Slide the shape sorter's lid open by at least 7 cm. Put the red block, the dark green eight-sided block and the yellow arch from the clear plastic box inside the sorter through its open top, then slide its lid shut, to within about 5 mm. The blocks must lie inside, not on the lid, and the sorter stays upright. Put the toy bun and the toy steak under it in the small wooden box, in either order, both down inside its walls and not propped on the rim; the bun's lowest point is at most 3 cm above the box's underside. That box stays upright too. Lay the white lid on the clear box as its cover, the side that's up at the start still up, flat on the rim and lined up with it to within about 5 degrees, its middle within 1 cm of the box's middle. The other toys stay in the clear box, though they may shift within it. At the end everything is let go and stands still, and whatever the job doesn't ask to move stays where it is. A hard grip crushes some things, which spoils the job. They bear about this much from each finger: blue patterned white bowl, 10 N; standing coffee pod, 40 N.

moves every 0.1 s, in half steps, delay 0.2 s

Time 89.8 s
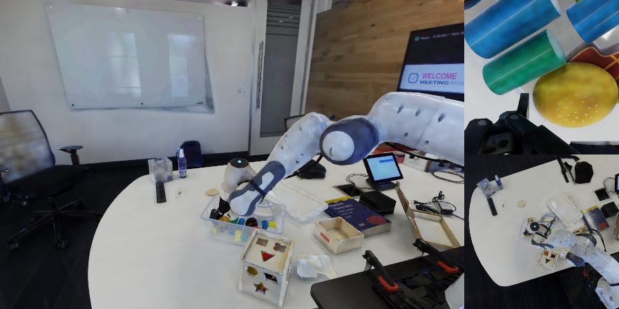C520 R493663466482595527425504434082e578538387

R502504498
R502504498
R502504498
R502504498
hold
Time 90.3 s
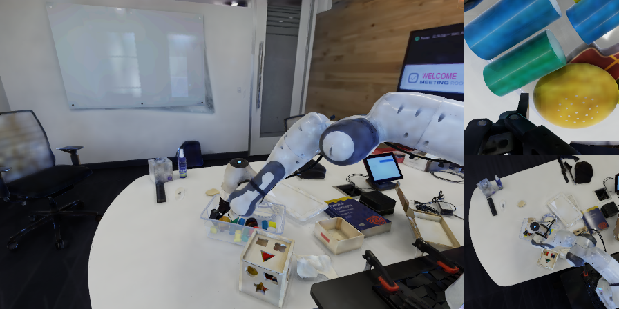C520 R493663466482595527424504435082e578538387

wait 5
R502502498500500500460
R502502498500500500460
R502502498498498498460
R502504498498498498460
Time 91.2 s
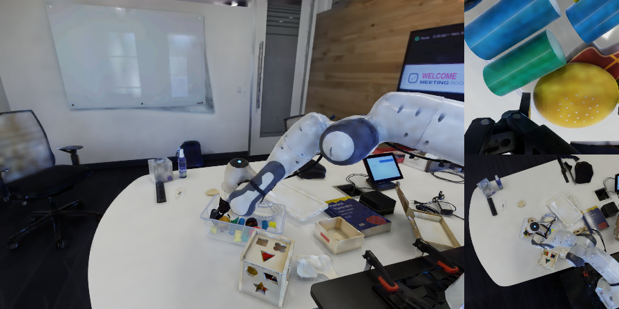C520 R493663466482595527424504435076e578538387

R502502498498498498460
R502502498500498500460
R508486492
R513472487
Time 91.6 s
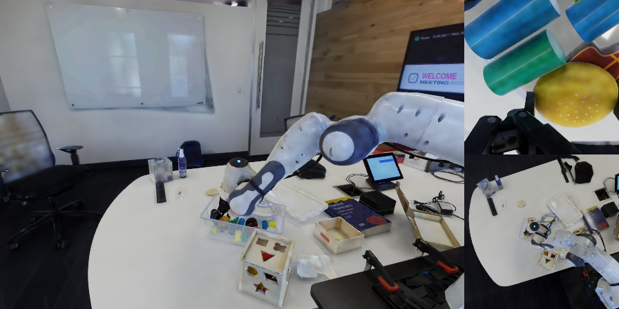C520 R493663466483595527424504435072e578538387

R513440487
R513410487
R510362491498494498490
R506324494498490496490
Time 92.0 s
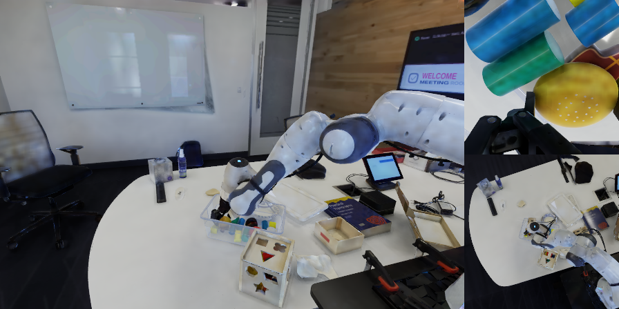C520 R494662465483595526424505435072e578535387

R518296491496486492490
R529284482493482490490
R578314468489480491490
R624350457489478491490
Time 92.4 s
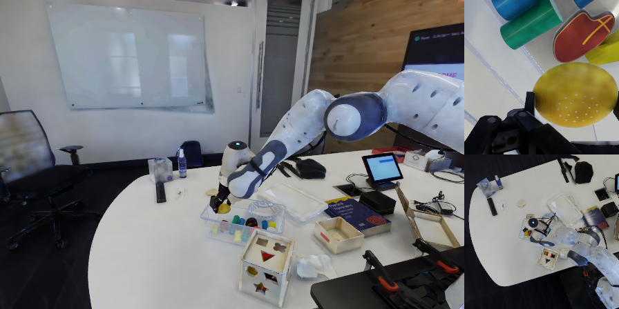C520 R493643467485595526426506433072e579521387

R667408449489478491490
R689450442492478492490
R693472438494480494490
R687480436496480498490
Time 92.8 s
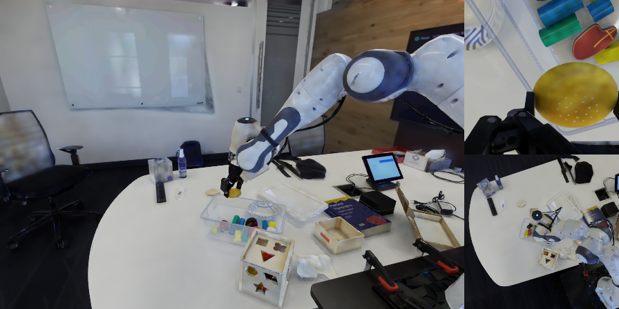C520 R508626466489597521431508428072e587500387

R679478436498480500490
R673472439498478500490
R671468443500478500490
R667466445500480502490
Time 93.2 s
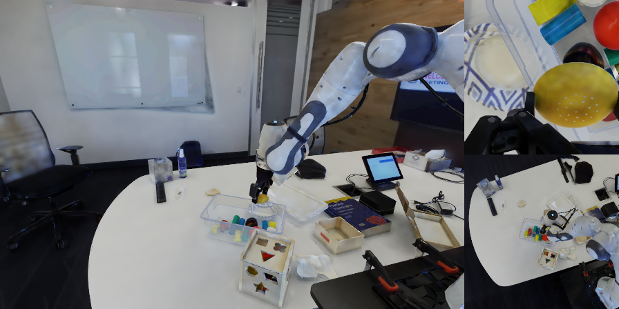C520 R537630460493599515436507424072e599489388

R665466447502480502490
R663468449502480502490
R662470451502478502490
R660470455502478502490
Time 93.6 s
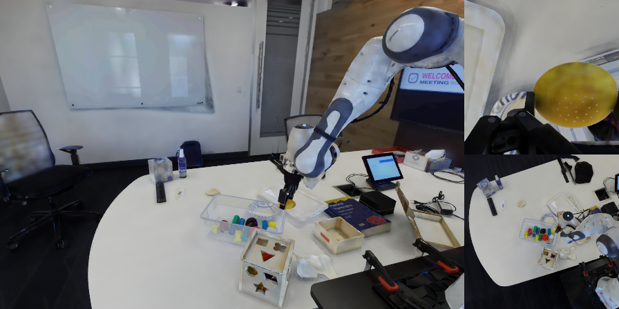C520 R564633455496599511440507420072e611482389

R656470458502480502490
R652470462504480502490
R636470465504480502490
R623470469506482502490
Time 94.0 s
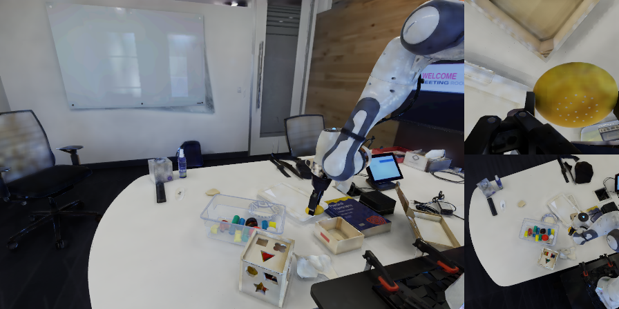C520 R592635449498600507446505416072e623477389

R591482477506482502490
R565492486508484502490
R530498494508486502490
R504500502510486503490
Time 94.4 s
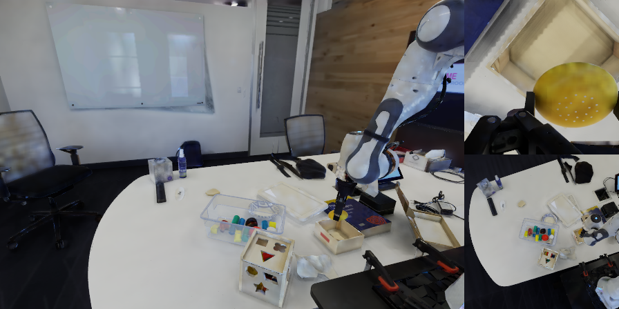C520 R613637444500600505450504414072e633476390

R488496507510488505490
R482492509510490505490
R483486511508490504490
R483480513510490503490
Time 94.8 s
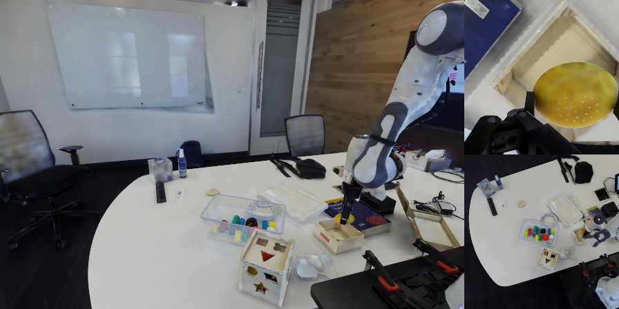C520 R617640442500600504452504413072e634477391

R485478517510490503490
R485478517510492503490
R489480513508494504490
R494482506504496502490
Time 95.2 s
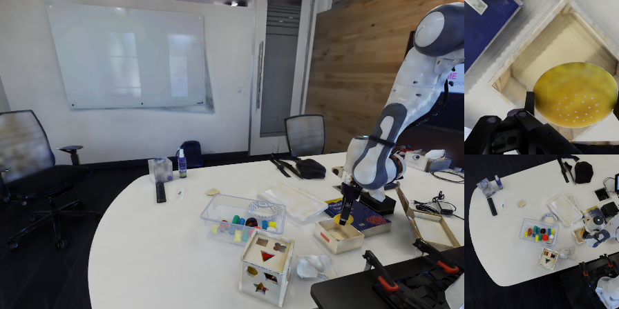C520 R616640442500600506453505412072e633477391

R498484500
R500488498
R502490494
R502494494
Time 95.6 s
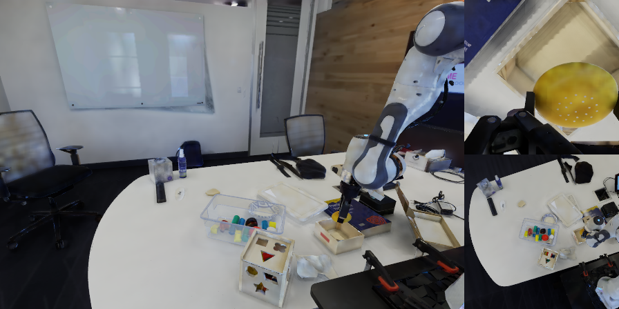C520 R615639444499600509455507411072e633477391

R500498494
hold
hold
hold
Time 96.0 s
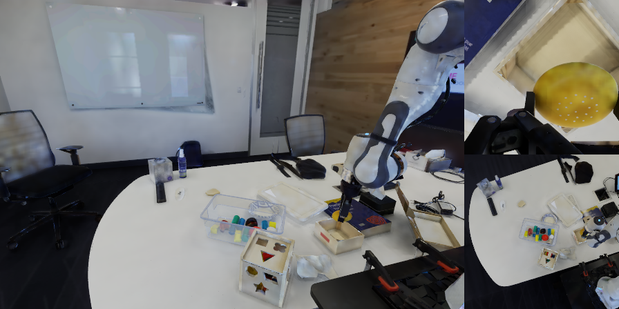C520 R615638444499600509455507411072e633476390

hold
hold
hold
hold
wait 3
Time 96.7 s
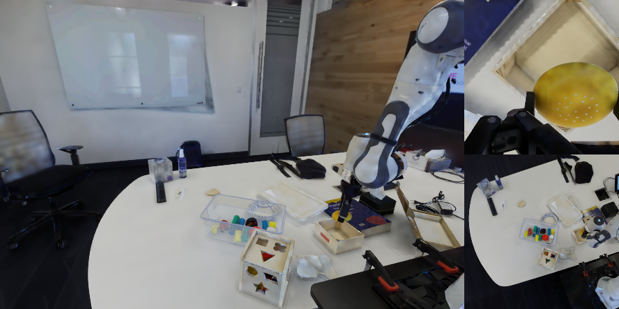C520 R615638443498600509455507411072e633476390

hold
hold
hold
hold
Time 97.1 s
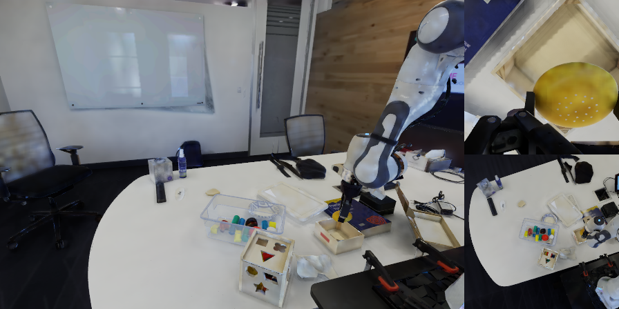C520 R615638443498600508455507411072e633476390

R500518506
R501536510500498500490
R501570512
R501600512502496500490
R501614512
R497614512504496500490
R495604512
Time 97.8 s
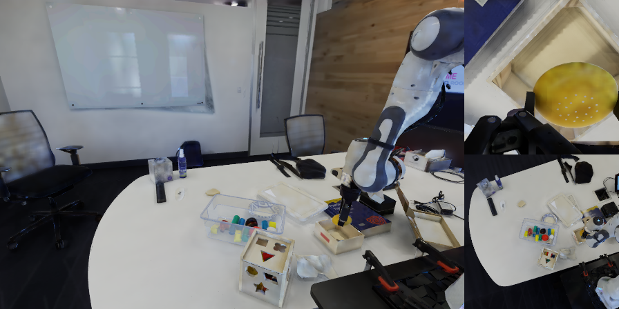C520 R615644443499600507455505411072e632481394

R495590516506498502490
R497570514506498502490
R501554510506500500490
R500536508506500500490
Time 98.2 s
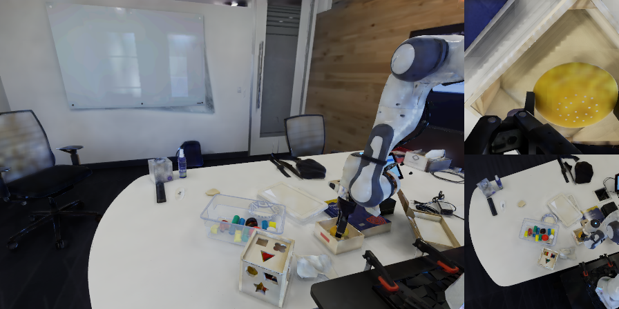C520 R615657443498600506456505410072e629491401

R500522508506500500490
R498514508506500500490
R498512508506500500490
R498510506506500500490
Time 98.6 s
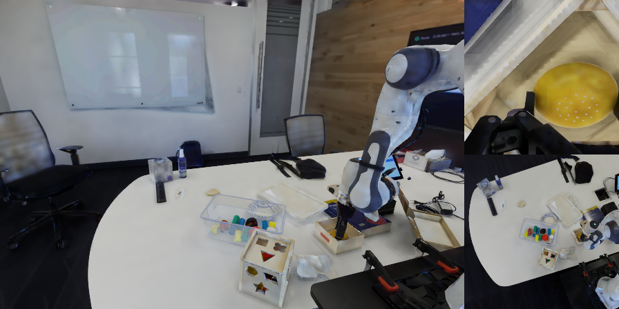C520 R615661443498600506457504410072e628496403

R500512506
R500512502
R498510502
R498506502
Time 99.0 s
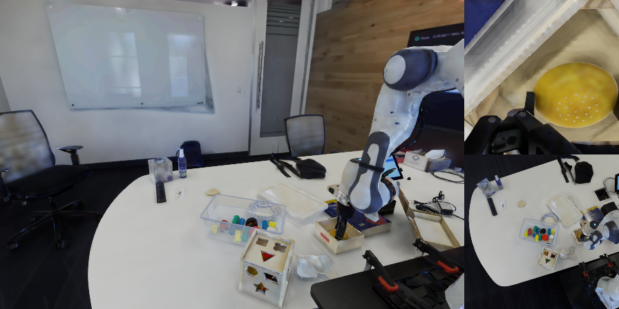C520 R615662444498600508457506410072e627497404

hold
hold
hold
hold
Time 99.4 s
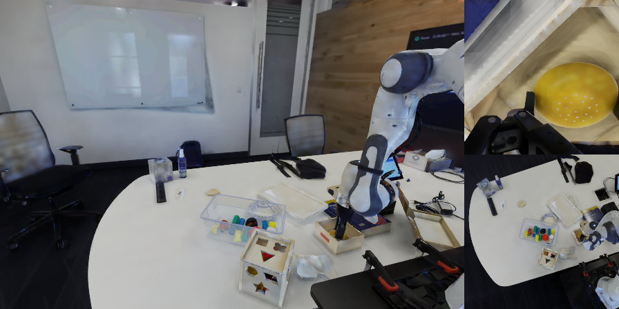C520 R615663444498600508457507410072e626498404

hold
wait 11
R502482494500500500514
R501466490500500500510
R501438490500500500510
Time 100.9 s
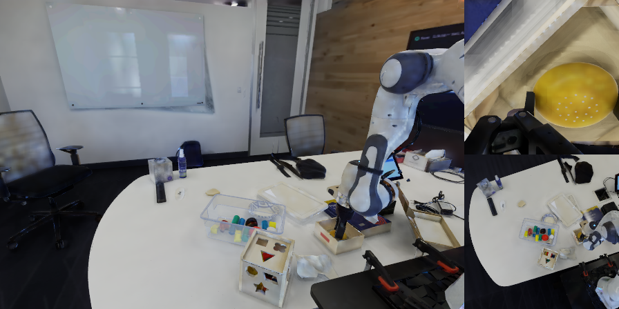C520 R615663444498600509457507410072e626498404

R503412490
R501380490498498500500
R499358486496494500500
R465364490494490498500
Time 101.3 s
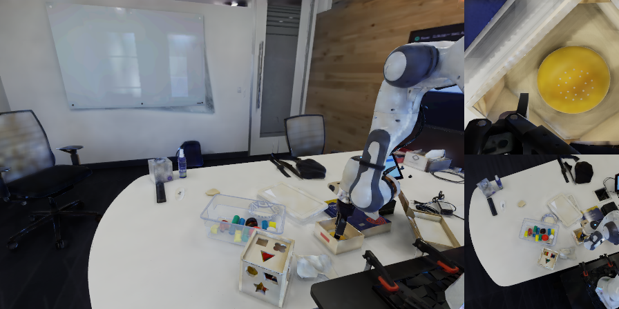C520 R614657445498599510456508410082e627492401

R433380492496486498500
R388414498496482498500
R352444500496480498500
R334464507494482496500
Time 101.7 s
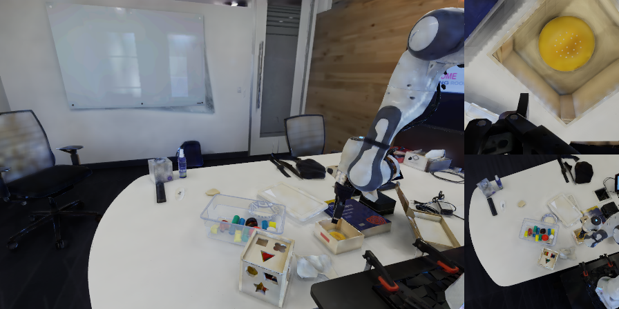C520 R607639446496599510458507409082e630479392

R323476518494484496500
R319480528496486496500
R320484534496486498500
R322490536496486498500
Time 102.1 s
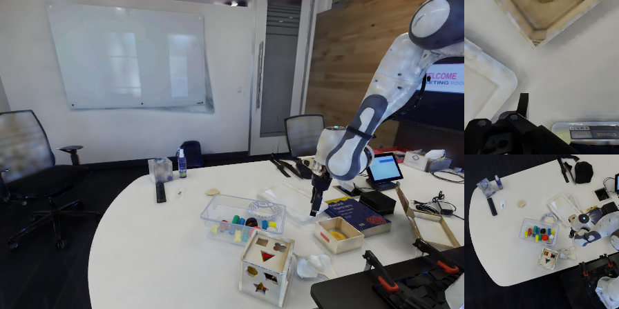C520 R582632446495600508468506406082e623476388

R320496538496486498500
R320500538496486498500
R316502540496486498500
R314502540496488498500
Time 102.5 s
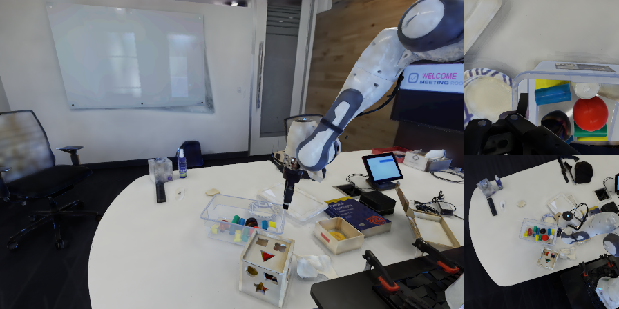C520 R555627449494600507476505403082e614479388

R312504542496488498500
R312504542496488498500
R312506542496488498500
R330532541496488500500
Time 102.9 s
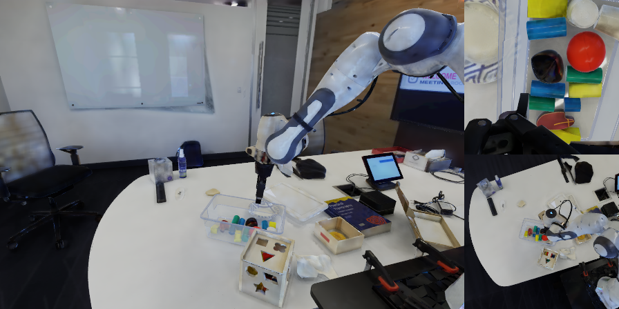C520 R528623452493600506483505402082e603487389

R346558542496486500500
R392588538496488500500
R430606534496488498500
R464598530496492498500
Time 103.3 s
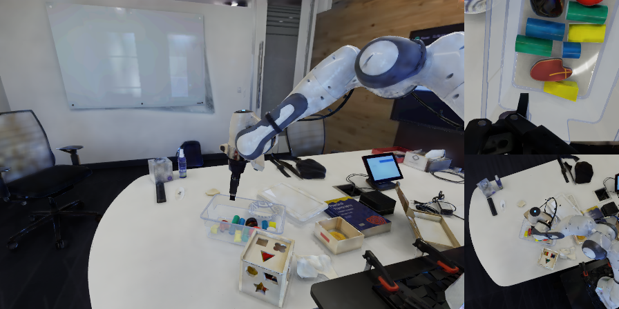C520 R503623455493600505489504401082e593500391

R483580527498494498500
R493550524
R497526520
R499512516
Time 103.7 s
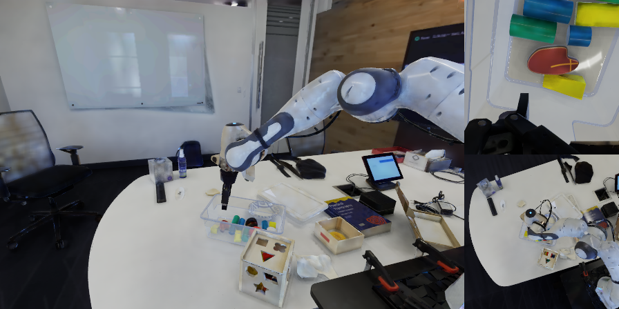C520 R497635457492600503492502400082e587514393

R501508512
R500508508
R502510506
R502508504
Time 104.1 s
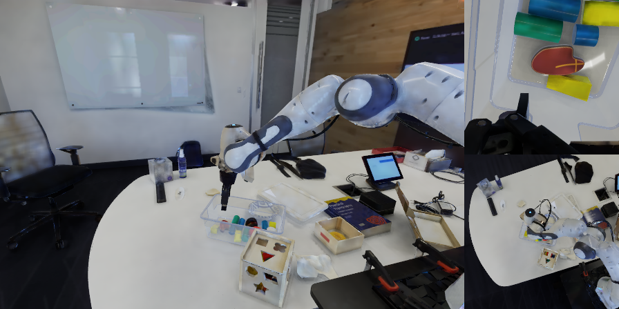C520 R496637458492600502493502400082e586518393

R502506504
hold
hold
hold
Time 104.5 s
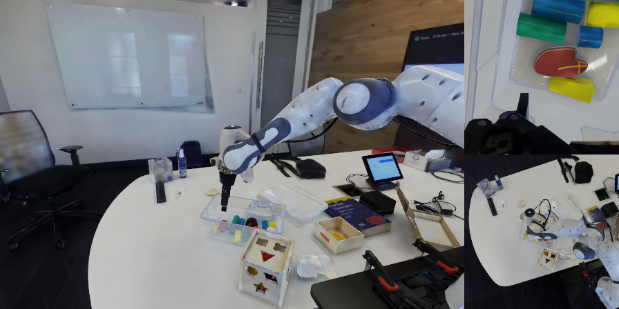C520 R496638459493600503494502400082e586520393

R502498498
R502498498
R502498498
R502498498
R502498498
R502498498
R502498498
R502498498
R502498498
R502498498
R502498498
R502498498
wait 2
R500516498500500500506
R498534500500498500506
R494570504
R486600509
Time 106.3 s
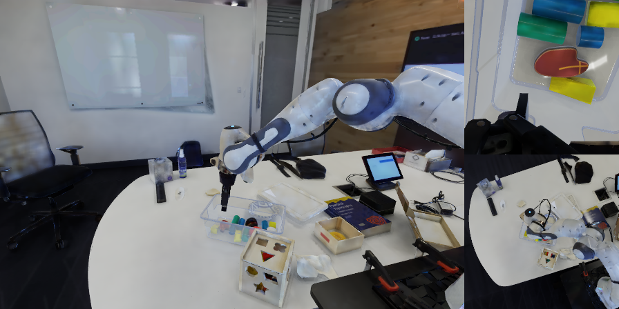C520 R496638459493600503494502400086e586521393

R481614513
R475616517
R475596519
R477576521
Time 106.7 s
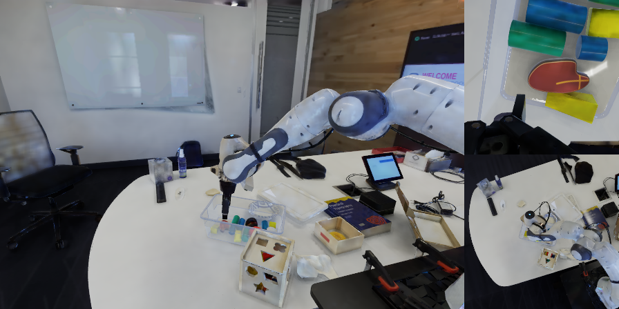C520 R497649458495600501495501400088e584528392

R481558523
R485546523
R489542521
R491542517
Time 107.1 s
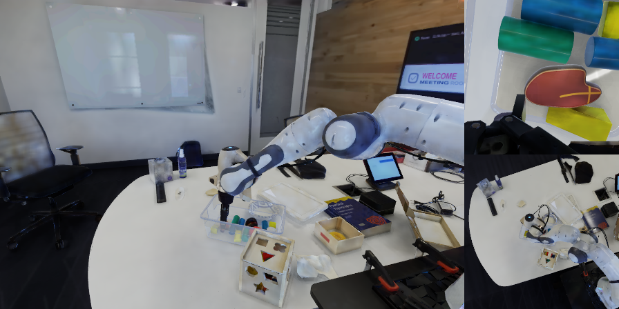C520 R495660458494600501496501400088e582540390

R497540512
R501538510
R503530510
R503522512
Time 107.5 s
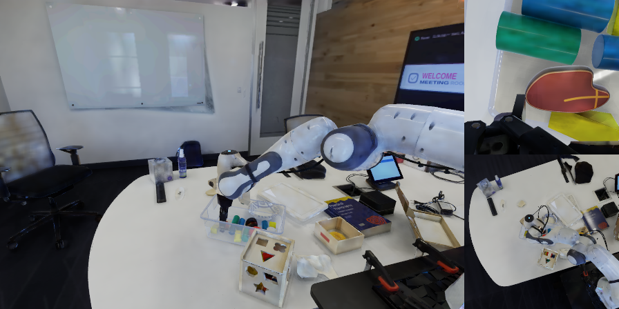C520 R494664458494600502496501400088e582547389

R501514514
R499512514
R499512512
R501514512
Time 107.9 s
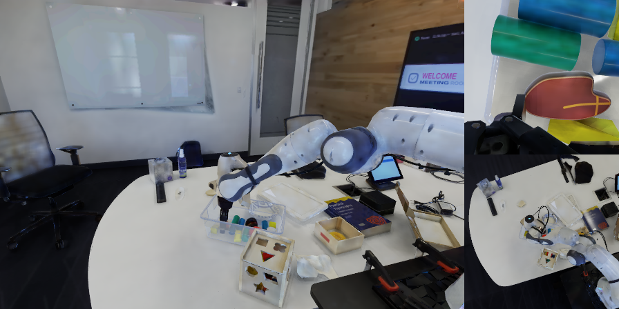C520 R495665458494600501496501400088e582548388

R501514510
R498510508
R498506506
R496502504
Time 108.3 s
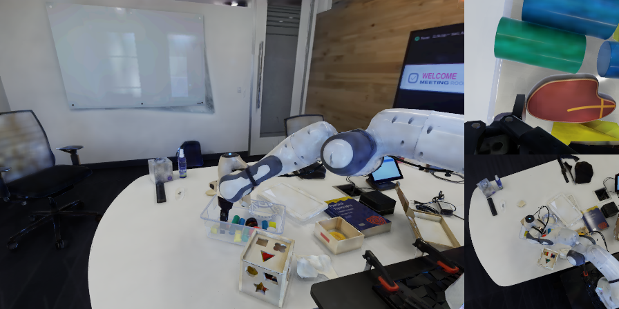C520 R495666459494600502495502400088e582550388

R496498502
R496496500
hold
hold
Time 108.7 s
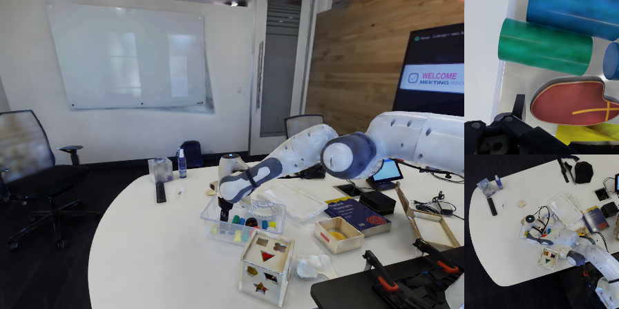C520 R495667460493600503495502400088e582552388

hold
hold
R500500498500498500460
R500500498500498500460
R500500498500498500460
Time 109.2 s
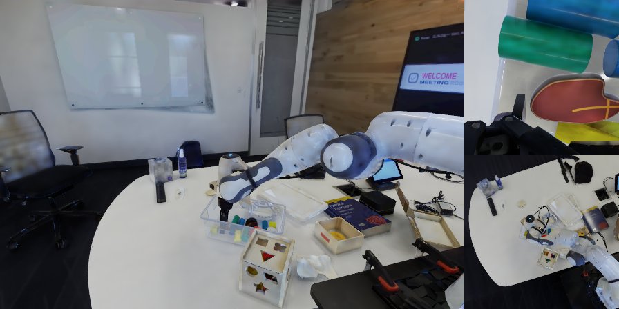C520 R495667460493600503495503400086e582552388

R502500498498500500460
R502500498498500500460
R502500498498500500460
R508484492
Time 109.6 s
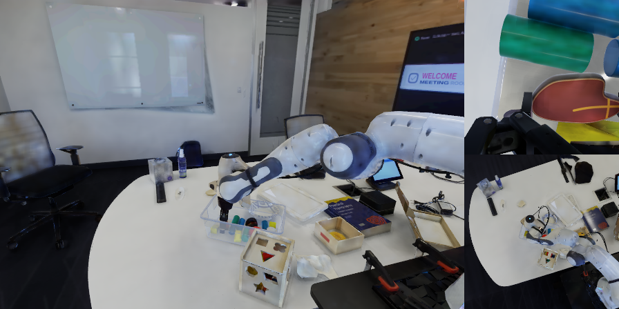C520 R494667460493600503495503400076e582552388

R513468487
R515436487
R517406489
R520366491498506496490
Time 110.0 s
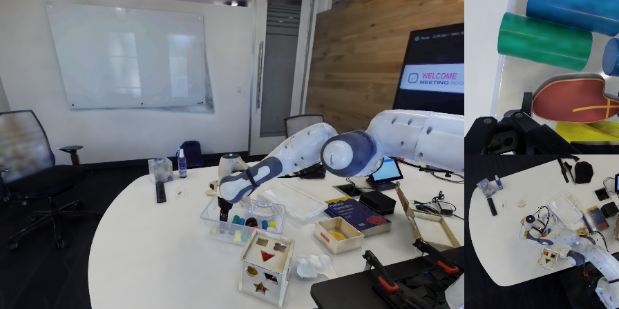C520 R494666459492600503496503400076e582549388

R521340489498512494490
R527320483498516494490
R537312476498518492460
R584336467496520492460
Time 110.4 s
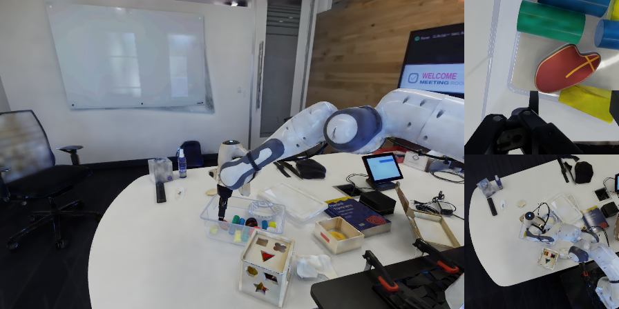C520 R492649461490599505494504400062e583533391

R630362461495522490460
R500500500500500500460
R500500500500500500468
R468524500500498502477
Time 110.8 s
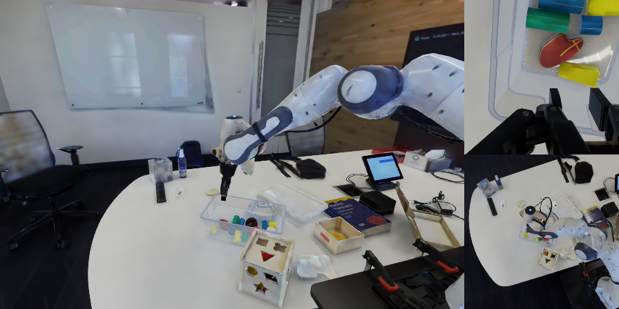C520 R497627461491599505487504401027e587512391

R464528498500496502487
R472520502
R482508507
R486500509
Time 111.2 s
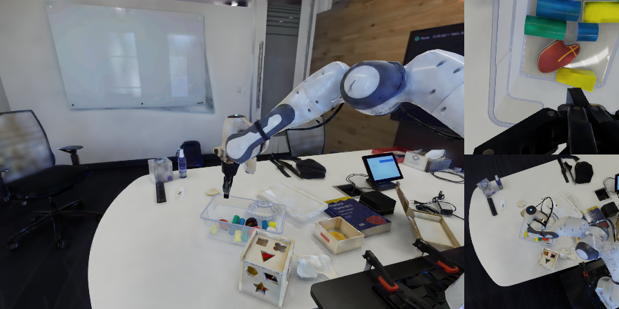C520 R497628460492600505487504401000e588510391

R488496509
R490498505
R494502500
R498504498
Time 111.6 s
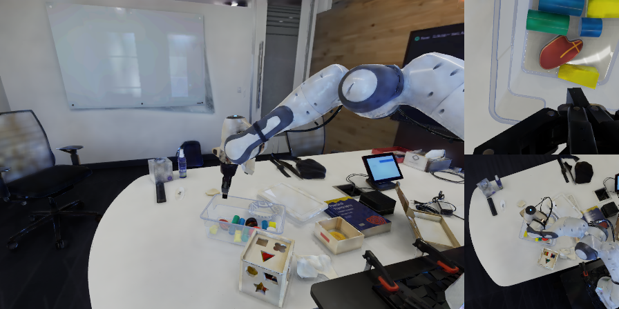C520 R496628461491599505488504401000e587512392

R502502496
R504500498
R504498498
R504498498
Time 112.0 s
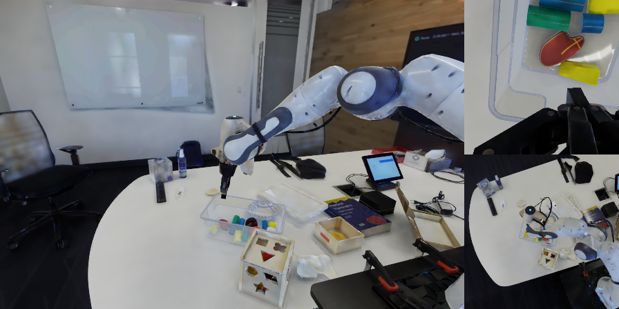C520 R495629461490599506488504401000e586513392

R504498498
hold
hold
R502512500500510498540
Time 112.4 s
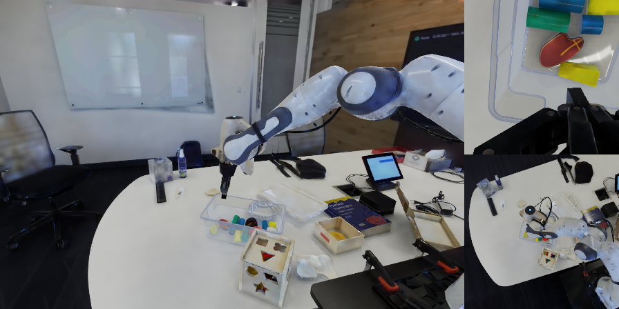C520 R495629461491599505488504401000e586513392

R504528500498518496540
R504550500496532494540
R504568504496542492540
R502580508496548492540
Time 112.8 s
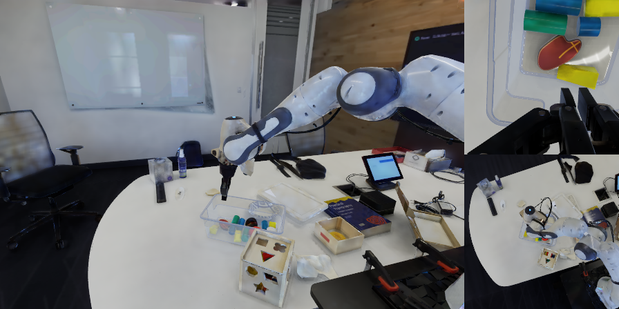C520 R496630461492600504484503401016e586514391

R499584510496550492533
R497580512498548492524
R495574514498546492515
R495556514500536494506
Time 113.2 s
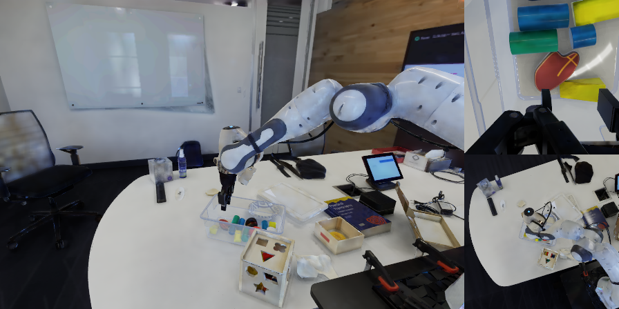C520 R497640460497600501464500407051e583522391

R493542514502528496500
R495524514502520498500
R497512514504514498500
R499506514504510498500
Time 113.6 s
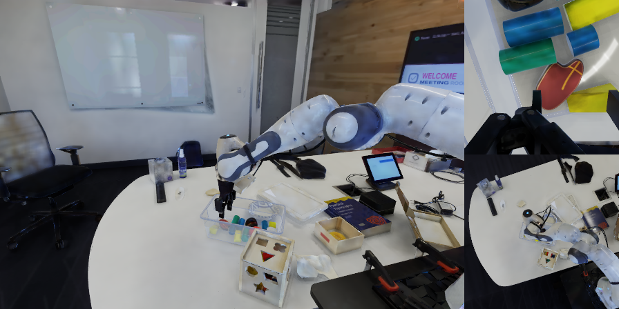C520 R497649460500600499450499413061e581533390

R501504512504508498500
R500504508502506498500
R502506508502506498500
R502506506
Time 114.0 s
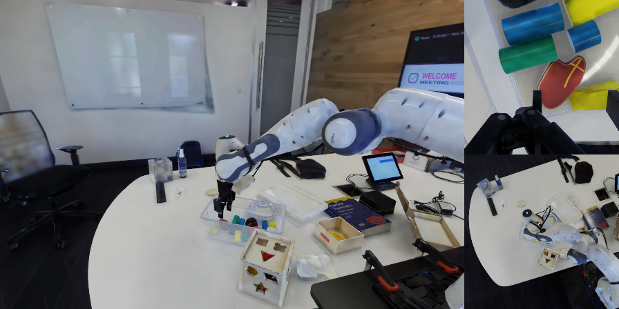C520 R497649460500600499448499414061e580535389

R502504504
hold
hold
hold
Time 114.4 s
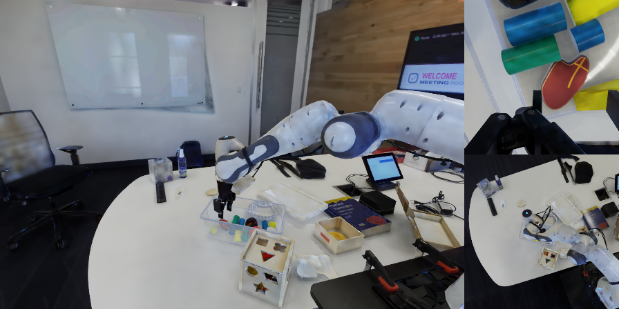C520 R497650461501600500446500416061e580537389

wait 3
R500516500502500500500
R498530502
R496546504504500500500
R494554504
R494552506506500500500
